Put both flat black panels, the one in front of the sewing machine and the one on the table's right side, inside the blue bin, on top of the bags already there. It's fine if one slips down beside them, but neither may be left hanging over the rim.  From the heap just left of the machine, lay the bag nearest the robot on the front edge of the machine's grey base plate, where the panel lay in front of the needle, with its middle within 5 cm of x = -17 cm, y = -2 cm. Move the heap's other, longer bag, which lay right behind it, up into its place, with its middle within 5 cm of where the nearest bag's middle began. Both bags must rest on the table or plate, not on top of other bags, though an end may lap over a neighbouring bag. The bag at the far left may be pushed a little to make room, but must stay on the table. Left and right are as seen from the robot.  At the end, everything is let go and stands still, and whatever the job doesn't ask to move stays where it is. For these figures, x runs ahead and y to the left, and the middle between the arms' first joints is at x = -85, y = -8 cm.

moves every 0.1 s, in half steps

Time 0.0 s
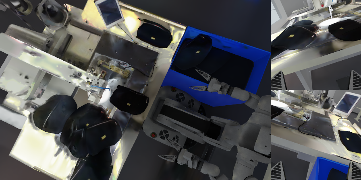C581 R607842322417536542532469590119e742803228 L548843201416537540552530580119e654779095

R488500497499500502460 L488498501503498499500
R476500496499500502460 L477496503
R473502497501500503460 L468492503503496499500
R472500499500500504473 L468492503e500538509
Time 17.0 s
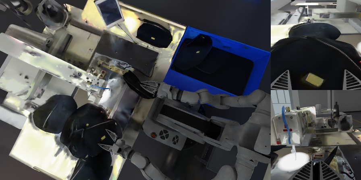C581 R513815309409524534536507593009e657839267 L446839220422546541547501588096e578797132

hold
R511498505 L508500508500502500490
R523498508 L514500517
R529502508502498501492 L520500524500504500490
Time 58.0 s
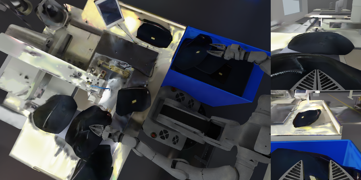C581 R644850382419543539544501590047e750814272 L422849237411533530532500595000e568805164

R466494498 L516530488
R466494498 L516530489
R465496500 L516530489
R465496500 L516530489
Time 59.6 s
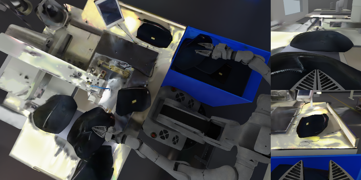C581 R622849383419543539544502590047e742821284 L426849235410533530531500595000e572809159

R467496501 L518530493
R467496501e477518514 L517530492
R472498499e478516510 L517530492498500495500
R471498501 L517530492498500495500
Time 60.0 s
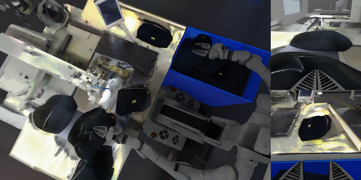C581 R615848383418543539544503590047e737824287 L428849235410533530532499595000e573810158

R471498502 L515530491498500495500
R468498503 L515530491496500494500
R468498503 L517530492496500494500
R468500503 L517530492496500494500
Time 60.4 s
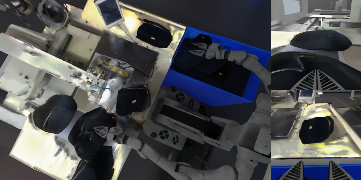C581 R609848384419543539544502590047e734826290 L429849234411533530532500595000e573811157

R469500502 L517530492498500495500
R473498501 L515530491
R473498501 L517532492496500494500
R470500500 L517530492496500494500
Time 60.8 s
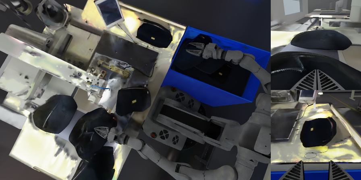C581 R604848384419543539544502590047e730827293 L431849234411533530532499595000e574812156

R469500502 L517530492496500494500
R469500502 L517532492
R469500502501500498500 L517532492
R467500501 L517530492
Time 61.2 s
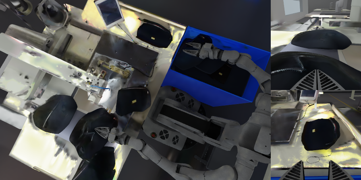C581 R598849384419543540544501590047e726829296 L432849233410533530532500595000e575812155

R471498501 L517530492
R473500501 L514532493
R471500502 L511532494
R468500503 L511530496
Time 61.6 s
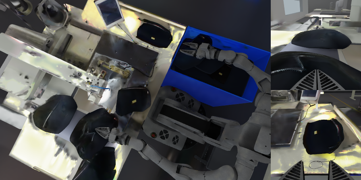C581 R593849384419543540544501590047e722830299 L432849233411533530532500595000e575812154

R469498502 L511530496
R469500502 L511530496
R469500502 L511530496
R473498501 L511530496
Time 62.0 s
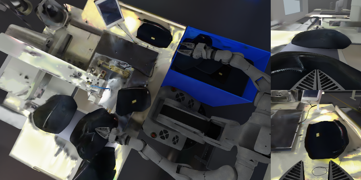C581 R587849385419543540544501590047e718831302 L432849233411533530532500595000e575812154

R473498501 L511522494
R471500502 L511514494
R468500503 L511508494
R469498502 L509502495
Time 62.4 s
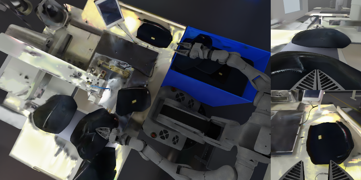C581 R581849385419543540544501590047e713832304 L433849232411535530532500595000e576812154

R469498502 L507498494
R469500502501500498500 L504492495
R472498503 L502490495
R474496504 L502492490500500500540
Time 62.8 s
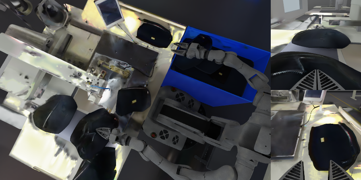C581 R576849385419544540544500590047e708833306 L434847232411536530532500595006e576812153

R471500502 L502492486500498500540
R469500502 L503498484498498499540
R470498504 L503500484499498497540
R471498507 L503500484499498497540
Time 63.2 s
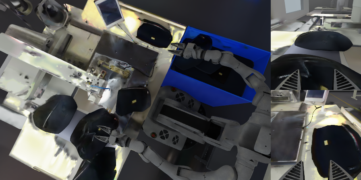C581 R570849385419544539544501590047e704833308 L434844230411535529531499595067e576811151

R473498506 L502500486498500499540
R477498507 L504502486498500499540
R486498507 L502504490499500497530
R487500505 L503502488499498497515
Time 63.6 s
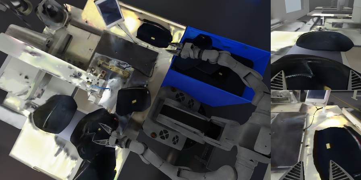C581 R566849385419544539544501590047e700833309 L434843228411536528530500595116e576811150

R483502504 L502498486498498499505
R483500504 L502496486
R484498506 L505502485
R487500505501500498500 L504502486
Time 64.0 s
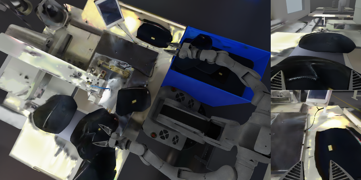C581 R562849385419544539544501590047e697833310 L434841225411535528530500595118e576811149

R489500506 L503502488
R489500504 L503502488
R489502504 L502502490
R489502504 L504504491499498497500
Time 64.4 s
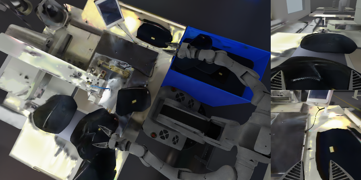C581 R560849386419544539544500590047e695833311 L434840223411535527529500596118e577810148

R491500505 L504504491
R491500505 L503502493
R490502502 L503504493
R490500502 L503502488
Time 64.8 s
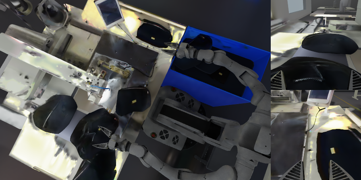C581 R558849386419544539544500590047e693833311 L434839222411536527529500596118e577810147

R489500504 L505502489
R489502504 L504504491
R490502502 L504504491
R492500503 L503504493
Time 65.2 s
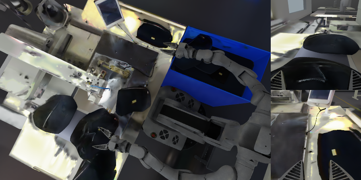C581 R556849386419544539544500590047e692833312 L434838221410536527529500596118e577810146

R497500503 L504506495
L503508497
L503508499
L503508499
L503508499
L503506499
L503506499
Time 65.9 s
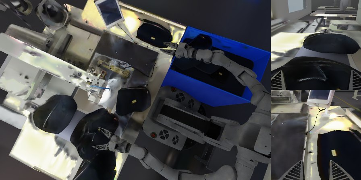C581 R556849386419544539544500590047e691833312 L434839220411536527529500596118e577810146

hold
hold
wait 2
R489504506 L488500501
R480508511499500497500 L476500505
